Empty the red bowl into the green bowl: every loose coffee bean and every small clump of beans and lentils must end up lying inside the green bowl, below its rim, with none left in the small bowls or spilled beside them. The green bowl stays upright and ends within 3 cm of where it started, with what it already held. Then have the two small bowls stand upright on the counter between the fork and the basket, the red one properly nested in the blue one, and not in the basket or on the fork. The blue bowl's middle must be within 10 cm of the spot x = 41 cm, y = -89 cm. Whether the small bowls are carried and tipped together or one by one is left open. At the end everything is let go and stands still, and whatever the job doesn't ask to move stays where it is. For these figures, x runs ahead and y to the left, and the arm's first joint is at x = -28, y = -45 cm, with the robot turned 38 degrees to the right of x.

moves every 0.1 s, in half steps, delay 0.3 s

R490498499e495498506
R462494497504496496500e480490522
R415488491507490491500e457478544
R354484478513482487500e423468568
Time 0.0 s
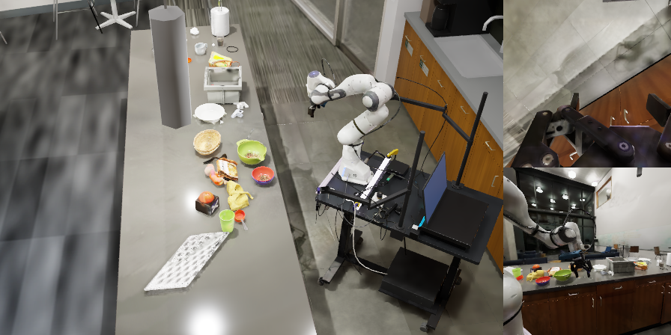C540 R601999999511597520448523418088e676964957

R292486455517476483500e385460590
R240500417519470482500e346462603
R298506434513478485500e368472583
R279524391511474487500e346482579
R262538339511470489500e325498566
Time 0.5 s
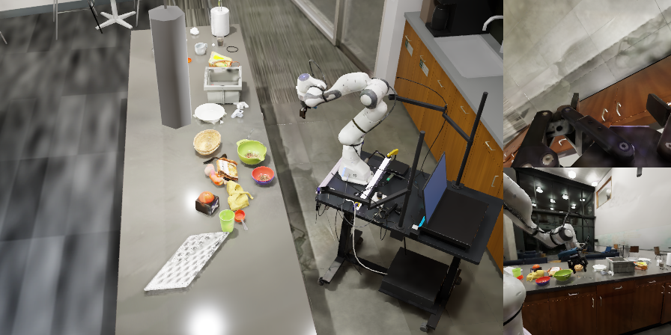C540 R581999999512595528458530415088e669961963

R315528368509478491500e359504547
R297546300507472493500e338518535
R303564243502468496500e325534518
R349548299502476498500e362530511
R361562246498476498500e351546498
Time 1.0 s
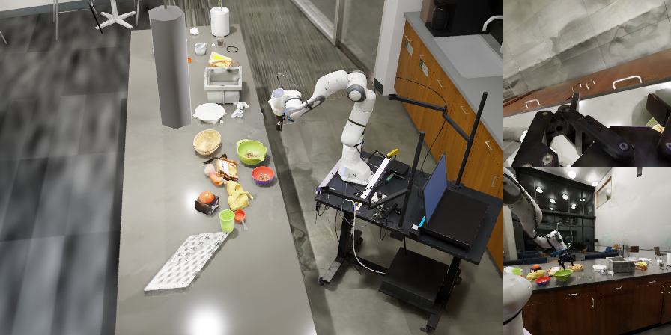C540 R541999999510593536477538410088e645959974

R385570220494476500500e352558482
R415552288496482500500e386548483
R437556266494484498500e387556471
R458552275492486499500e397560466
R469546286490488499500e409558463
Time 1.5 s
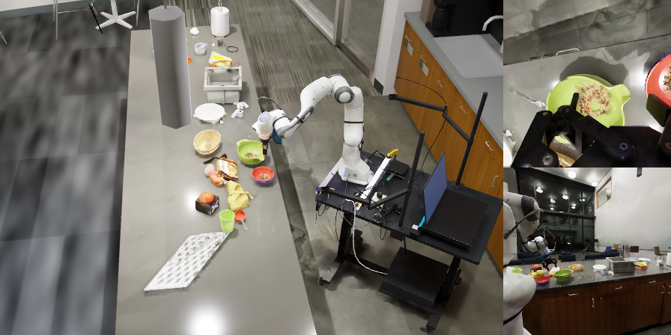C540 R516999969502594535495535407088e622964974

R481536335494492498500e427550470
R483520409e452534482
R479506470
R478496502
R483490509
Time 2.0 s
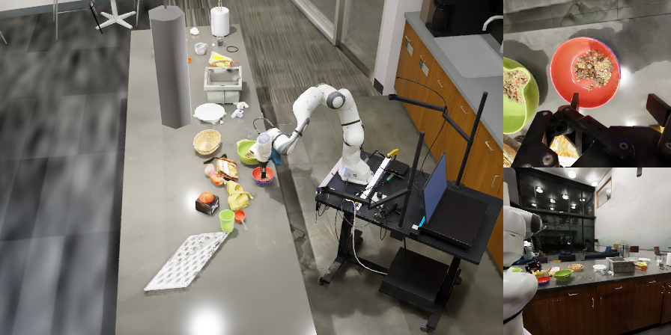C540 R513999928499596528505528404088e607972968

R487490509
R491492507
R494498504
hold
hold
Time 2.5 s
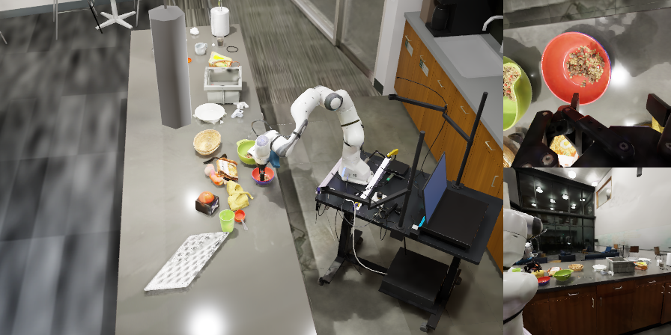C540 R511999926499596529504529404088e604974967

hold
hold
hold
hold
R512516497500500500484
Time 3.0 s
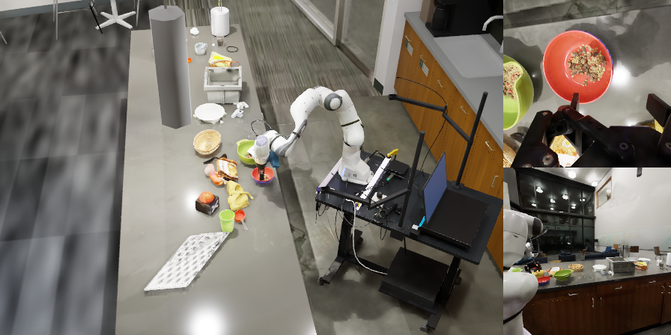C540 R510999926499596530504530405088e603975967

R524532496500500500484
R528558502500500500468
R530576504498498502479
R523582508498498502472
R517580513498498502480
R509568513496498502490
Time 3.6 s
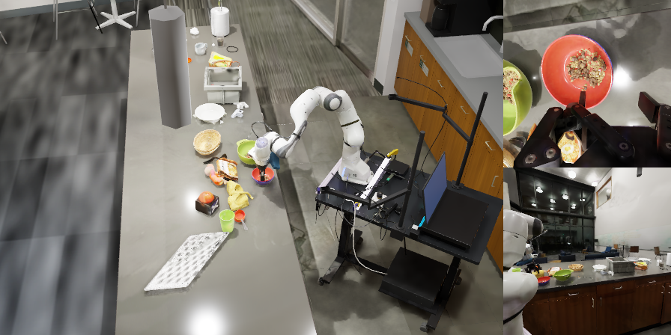C540 R512999927500595530504530405068e602975967

R505558512
R505542508
R504530506
R504518502498500504460
R504508500498500504460
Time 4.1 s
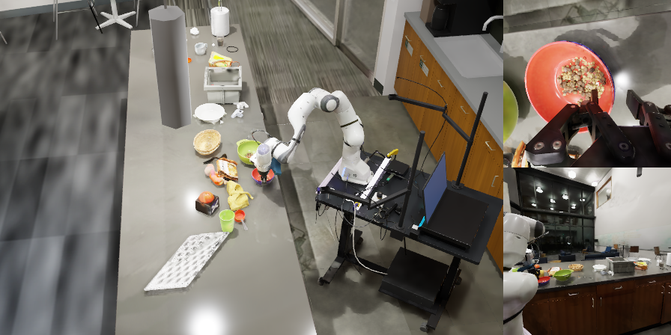C540 R514999929501595530504530405044e599978968

R504504498496498504460
R504504498496498504469
R506504498496498504479
R506504498498498504490
R506504500498498502494
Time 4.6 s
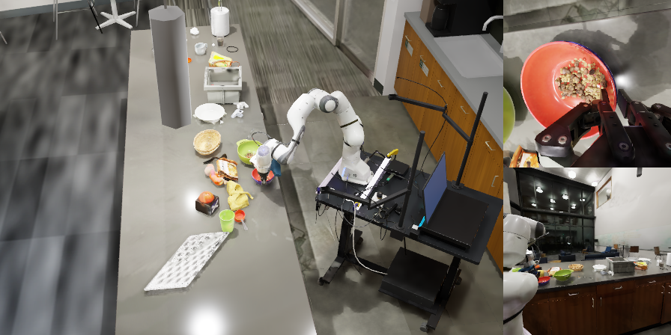C540 R514999930501595530504530405015e598979968

R506504500498500502495
R506488500498500500495
R506474502
R506444502
R504416502
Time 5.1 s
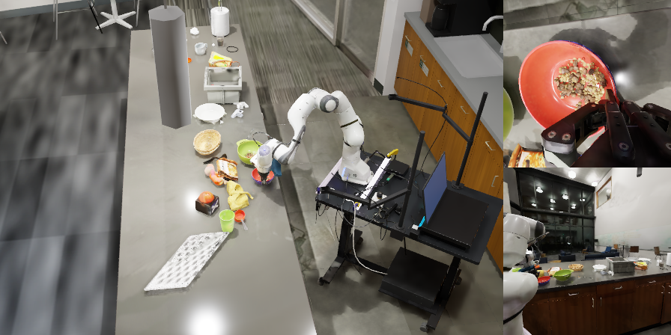C540 R514999929499596530504530405005e599978968

R506380502
R510354503
R512350503
R512356503502498494495
R510398501499498492495
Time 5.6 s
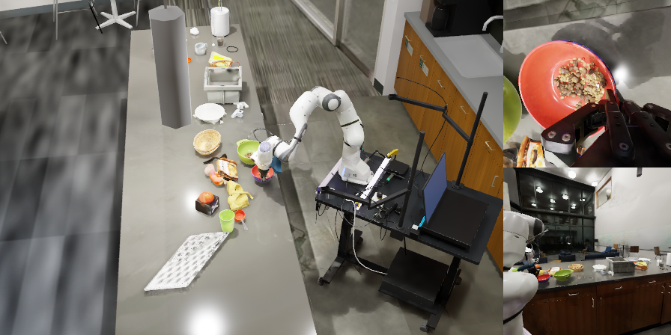C540 R513999929497596529503529404005e602975968

R510436501499498492495
R510468499499498490495
R510482499499498490495
R510486497499498490495
R508486497497498490495
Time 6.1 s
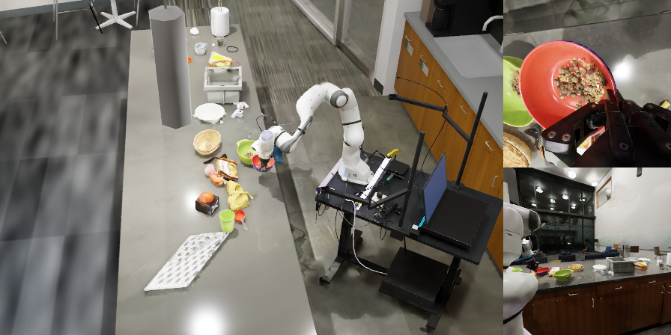C540 R513999930495595530502530405005e612969968

R504484496497498492495
R500486496498498494495
R498490498
R498496498
hold
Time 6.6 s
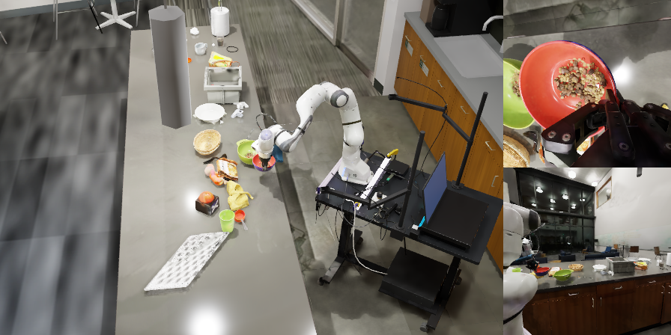C540 R515999930498596529503529404005e612969968

R500504498
R500506498
R500504498
hold
hold
hold
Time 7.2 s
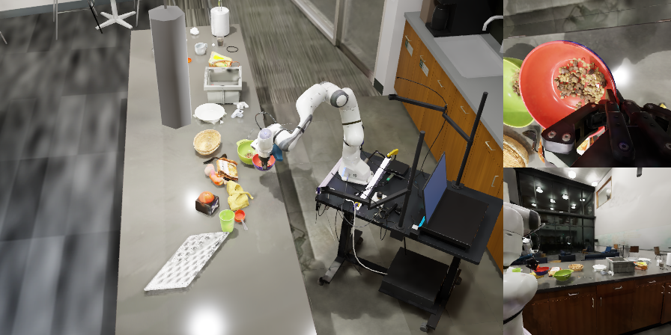C540 R515999930499596529504529404005e612969968

hold
R487494511494502500495
R476486524486504501495
R461478543476504500495
R449470558466504501495
R443462571458506503495
R442456575454508504495
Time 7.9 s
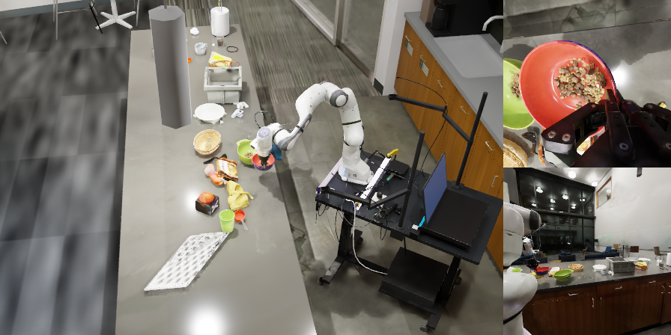C540 R513999931500597526503526403005e611969969

R460464555466504505495
R464466551466504507495
R467470545462506507495
R468468547454508508495
R465466559452508508495
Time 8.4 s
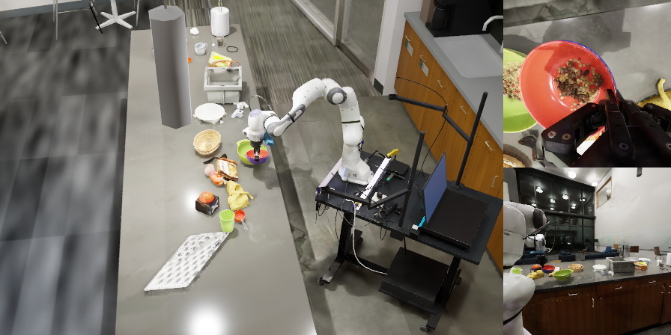C540 R503999943503600498498498400005e612968977

R467466563452508508495
R469468563452510508495
R476472556450510508495
R480476552450508506495
R484480551450508506495
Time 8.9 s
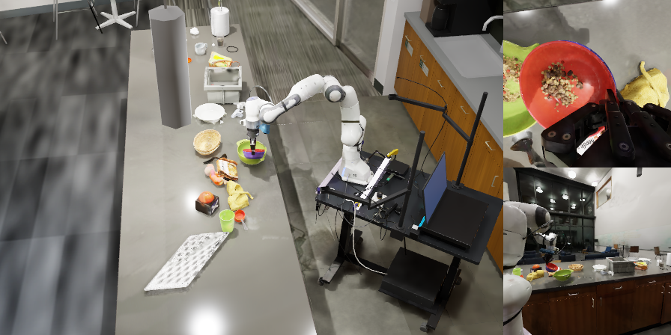C540 R497999953499594467493467406005e613968984

R486484551448508506495
R488486551448508506495
R490488553448508506495
R490490551450508506495
R492492549452508506495
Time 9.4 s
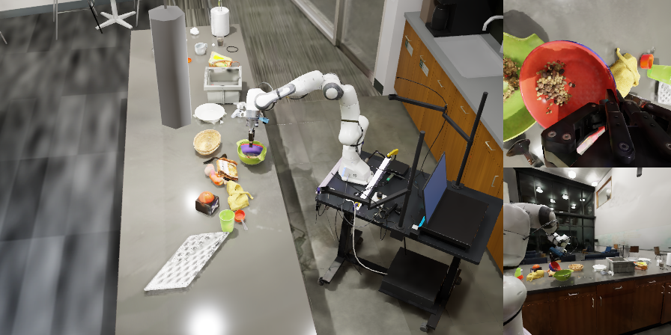C540 R494999963492578438490438422005e613970992

R494494545456508506495
R495496543458508507495
R497498540460508507495
R499500540460506505495
R503502540462504505495
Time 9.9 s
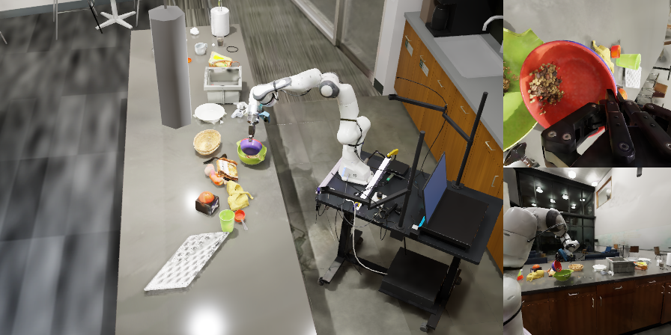C540 R493999972486558420491419443005e611973999

R503504540462502505495
R503506540460502505495
R503506540462502505495
R500506528470502502495
R500508524474500502495
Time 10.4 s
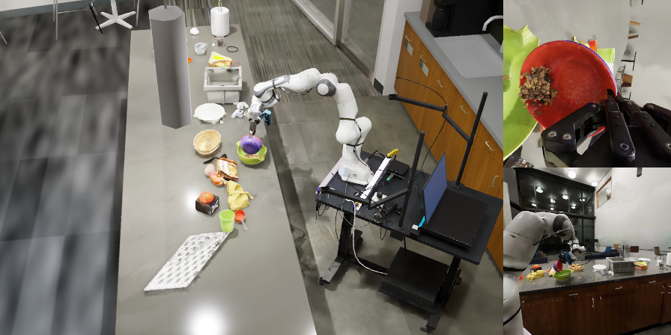C540 R494999980482537409494407464005e610978999

R500506520476500502495
R501506518478500502495
R501506516482500501495
R503508516482500499495
R503508516482500499495
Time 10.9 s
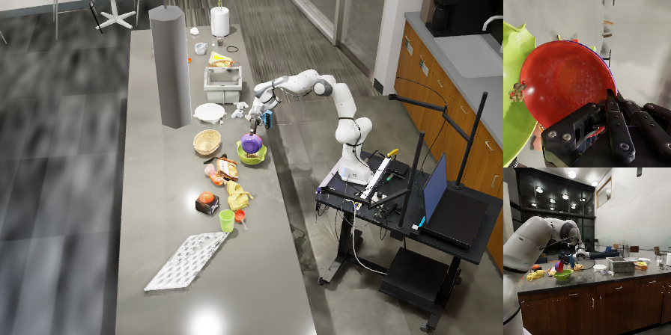C540 R495999985480519404497402481005e608985999

R503510516482500499495
R503510514484500499495
R503510510488500499495
R502508504492500499495
R502506498
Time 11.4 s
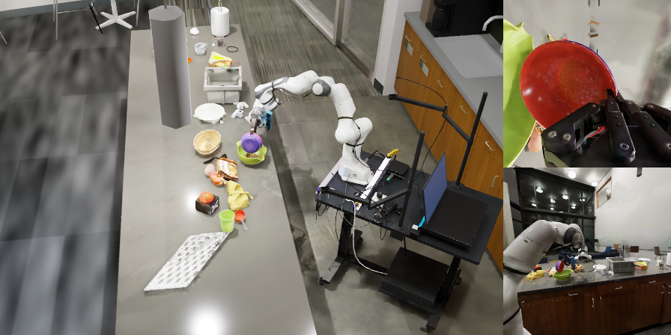C540 R495999989480509402500400491005e607990999

R502504496
R502504496
R504506496
R504506498
R504506498
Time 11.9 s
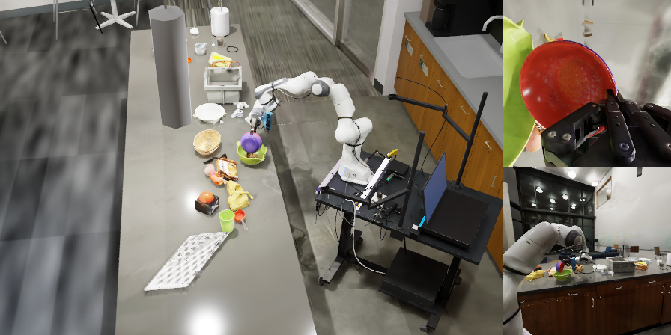C540 R495999990480506402501400494005e606992999

R502504498
hold
hold
hold
hold
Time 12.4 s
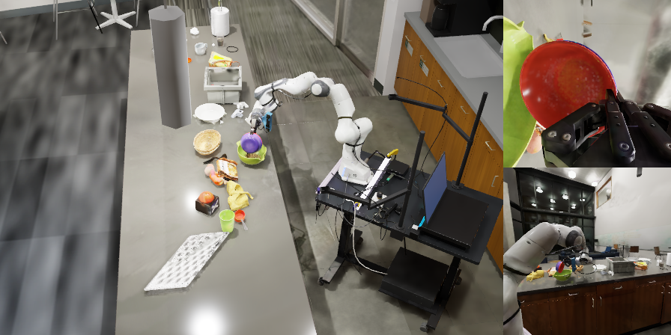C540 R495999990480505402500400495005e606993999

R502492502508502503495
R500486506515502509495
R497480514525504516495
R496476520536506523495
R494480529544506529495
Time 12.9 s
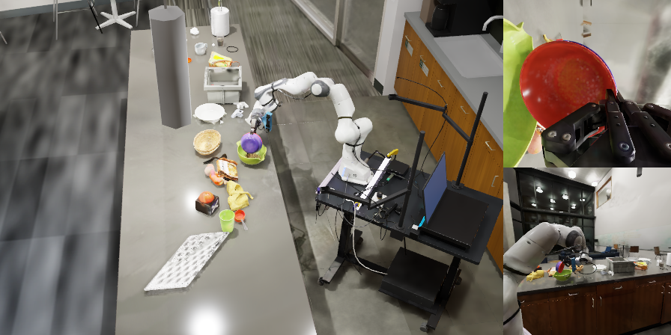C540 R495999990480505402500400495005e606992999

R496488530553504532495
R499500534557502532495
R499508536559500531495
R499516540561498531495
R498522544561496531495
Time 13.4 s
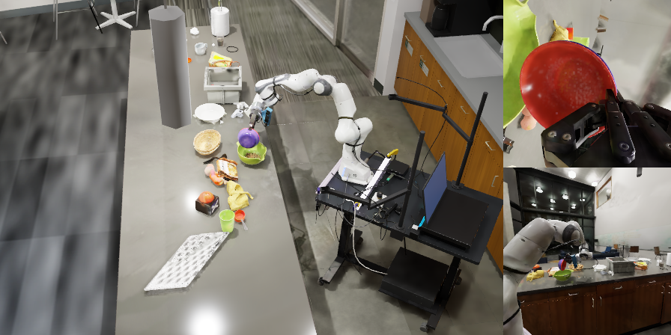C540 R492999994475517405512403479005e609986999

R496526546561494531495
R494528549561492531495
R492532551563490529495
R490534553563488529495
R488534555564486527495
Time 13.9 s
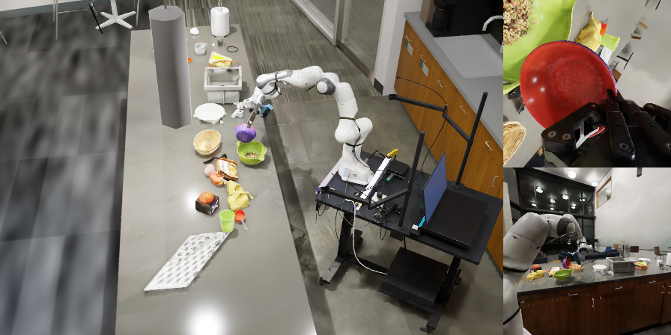C540 R490999999470540413528417452005e612980999

R487534557564484527495
R487536561564482525495
R485534565564480523495
R484536570562478521495
R482534574562476521495
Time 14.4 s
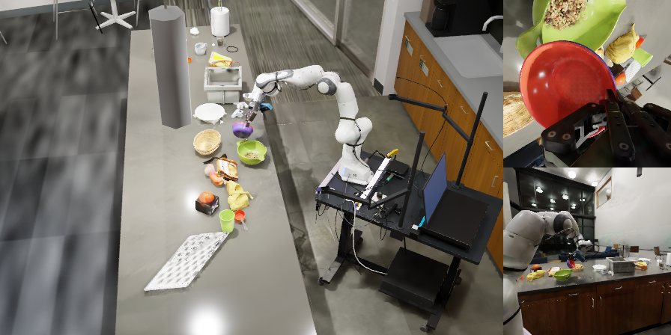C540 R487999999467562429544443430005e613977999

R478532578562476521495
R474532580562474519495
R473532582562472517495
R471532583561470515495
R467534585561470515495
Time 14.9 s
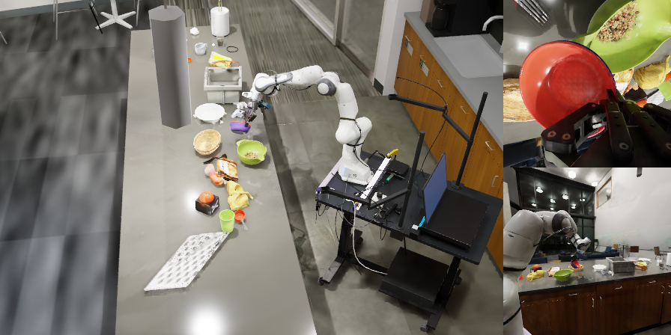C540 R485999999467577446555469423005e612977999

R463538587559468513495
R461544587559466511495
R459548590559466509495
R459552588559464507495
R459554584559464505495
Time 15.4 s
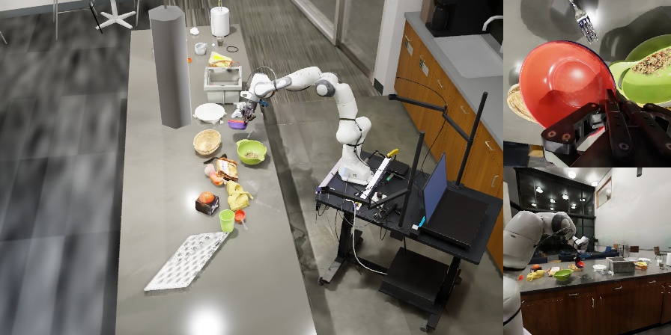C540 R483999999469590468567497426005e609978999

R460558577556464503495
R462560573556462501495
R465562565554464500495
R466564557550464498495
R467570543538472499495
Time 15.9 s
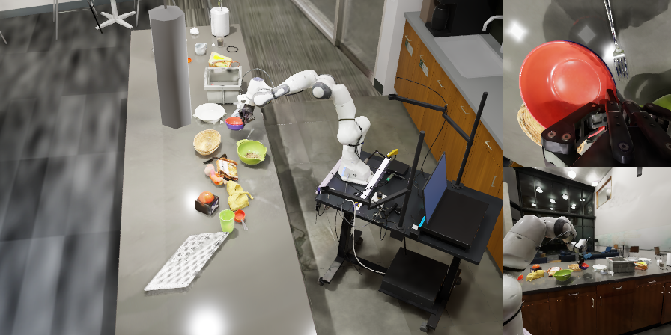C540 R481999999473596492578518440005e604982999

R468576531524480502495
R470570523516486505495
R470560521512488505495
R469542519512490505495
R469528515513490507495
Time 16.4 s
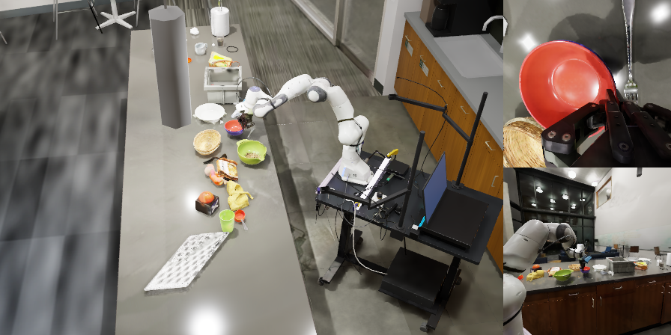C540 R480999999476597508586525455005e598988999

R469516513513490507495
R473514508510490505495
R477512508510490503495
R477510508510492503495
R477510508510492503527
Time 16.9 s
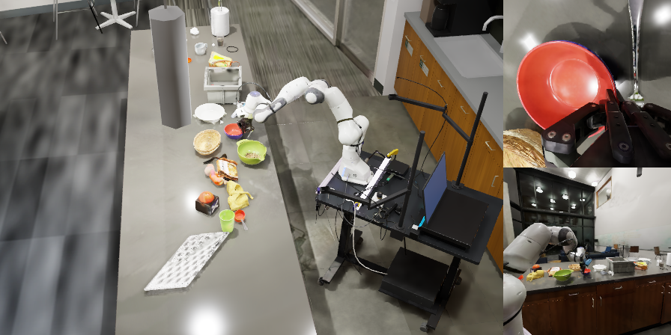C540 R480999999475597509586526456005e595992999

R477510508510492503527
R477510508510492503526
R477506508510492503516
R478502506508494503506
R484500505504496504500
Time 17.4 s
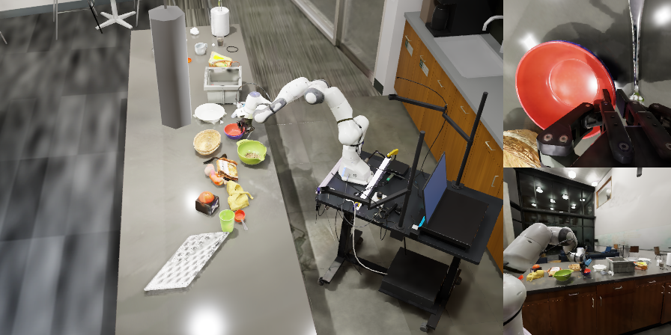C540 R479999999476597509586526457021e595992999

R492498505
R498498504
R502498502
R504498500
R504500500
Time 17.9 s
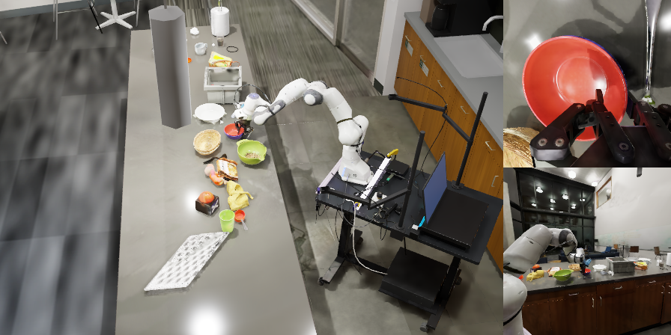C540 R476999999473596512587529460033e593994999

R504500500
R508480497
R514462495
R519432492500498500513
R527404488500498498513
R537386483498498496540
R544376478498498494530
R546386476496498494540
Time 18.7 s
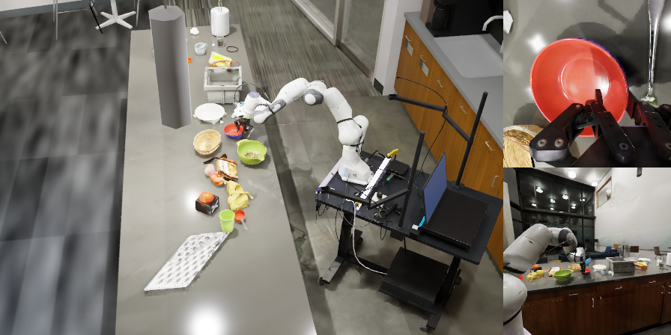C540 R475999999472595513586531461040e594992999

R544402476496498494533
R540440477494498495523
R536470477494498495513
R532494477492498495500
R528504478492498495500
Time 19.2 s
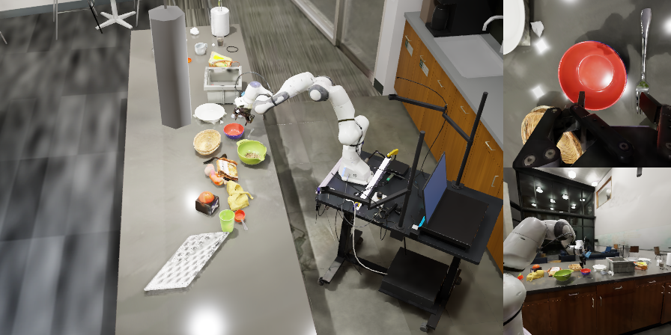C540 R477999999471595515586532461079e601984999

R526502478492498495500
R522500480492498497500
R519496484494498496500
R515494489
R509494493
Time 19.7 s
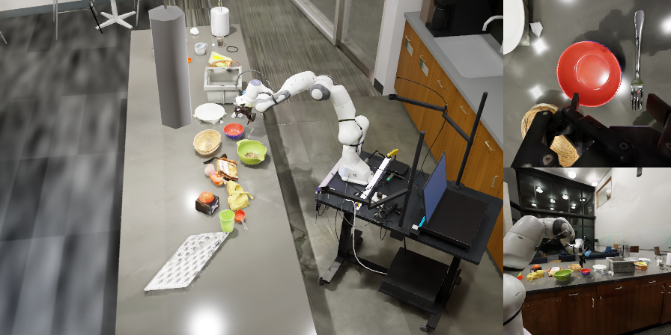C540 R479999999473595514587531460088e602982999

R506496496
hold
hold
R496502502
R496502502
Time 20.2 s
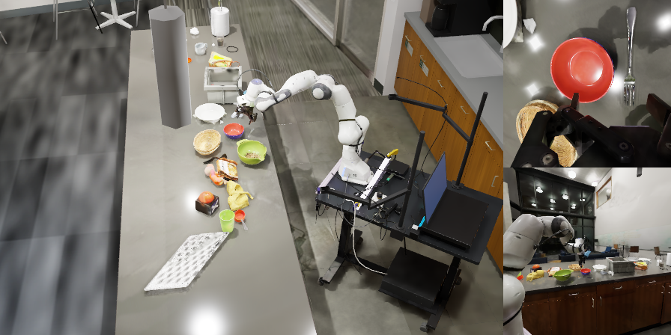C540 R481999999474596512587529460088e604980999

R496502502
R496502502
R496502502
R494502502
R494502502
R494502502
R494502502
R494502502
R494502502
R494502502
R494500502
R494500502
R496500502
R496500502
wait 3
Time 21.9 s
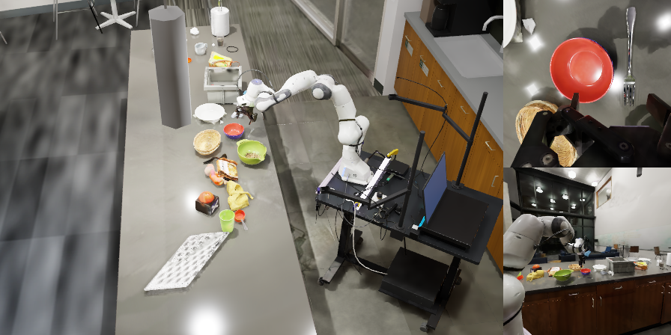C540 R481999999474596512587529460088e604980999

hold
hold
hold
hold
hold
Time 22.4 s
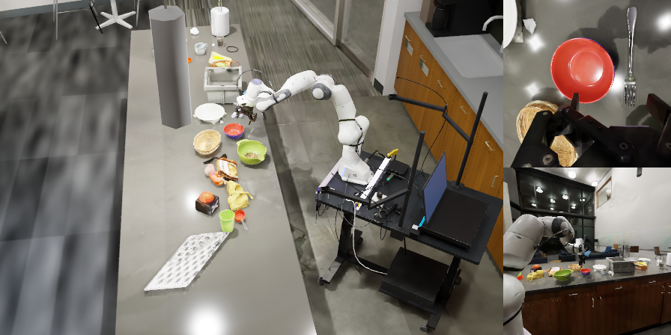C540 R481999999474596512587529460088e604980999

hold
hold
hold
hold
hold
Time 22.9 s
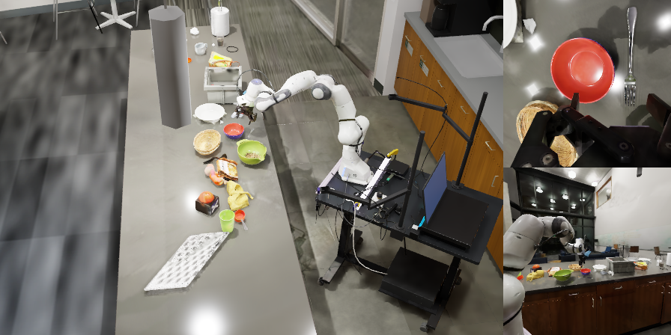C540 R481999999474596512587529460088e604980999

hold
hold
hold
hold
hold
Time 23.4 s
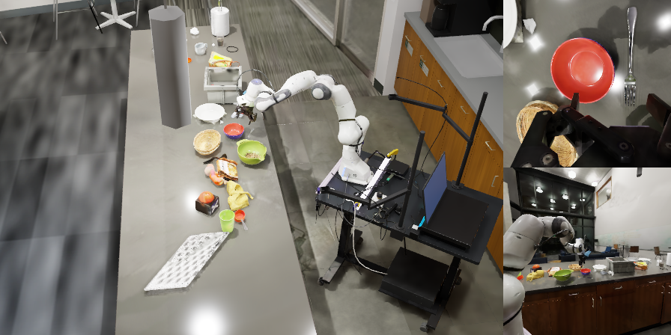C540 R481999999474596512587529460088e604980999

done
